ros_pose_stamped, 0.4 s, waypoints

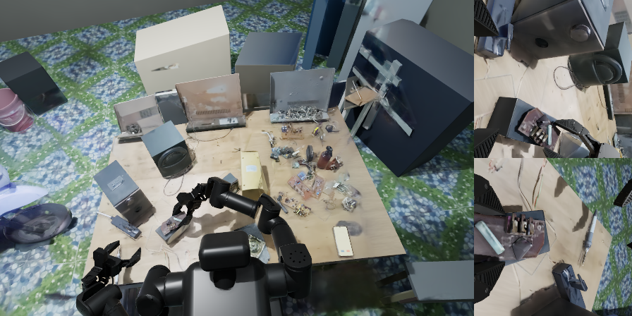R 388 247 106, -32 63 -70, 88 48 3, 63. L 266 447 167, 76 -31 -56, -38 -93 0, 108. Camera -136 -41 1393, 56 -4 -83, -10 -100 -2
right_pose: {position: {x: 0.3875, y: 0.2473, z: 0.1064}, orientation: {x: -0.467, y: -0.796, z: -0.208, w: 0.324}}
right_gripper: {position: 0.0629}
left_pose: {position: {x: 0.2656, y: 0.4469, z: 0.1669}, orientation: {x: 0.867, y: -0.171, z: 0.459, w: 0.090}}
left_gripper: {position: 0.1078}

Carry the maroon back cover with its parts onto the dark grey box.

right_pose: {position: {x: 0.3843, y: 0.2531, z: 0.0947}, orientation: {x: -0.466, y: -0.795, z: -0.208, w: 0.329}}
right_gripper: {position: 0.0518}
